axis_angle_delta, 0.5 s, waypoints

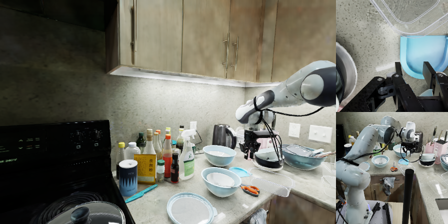R 666 -368 108, 0 0 -100, 22 97 0, 36. Camera 135 470 459, 88 -46 -10, -46 -89 2

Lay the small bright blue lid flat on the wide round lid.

position: 0.3 -0.3 -4.6; rotation: -0.29 0.90 -0.33 0.6
